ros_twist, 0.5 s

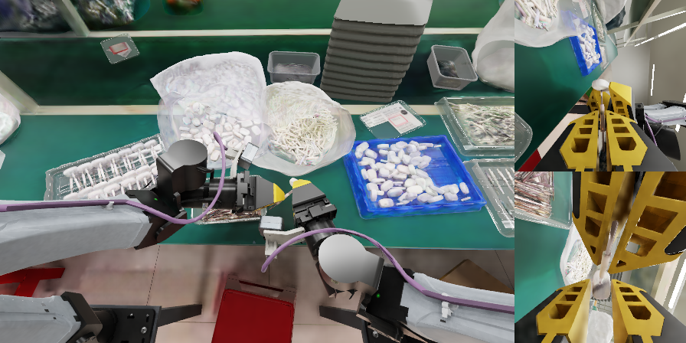R 248 -78 135, 94 29 -18, 14 16 98, 21. L 232 -36 138, 7 -97 -23, -18 -24 95, 5. Camera 61 -5 546, 48 2 -88, 1 -100 -2

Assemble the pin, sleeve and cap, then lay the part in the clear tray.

right_twist: {linear: {x: -0.006, y: 0.007, z: 0.002}, angular: {x: 0.01, y: 0.02, z: -0.04}}
right_gripper: {position: 0.015}
left_twist: {linear: {x: -0.005, y: -0.001, z: -0.001}, angular: {x: 0.00, y: 0.00, z: 0.00}}
left_gripper: {position: 0.000}
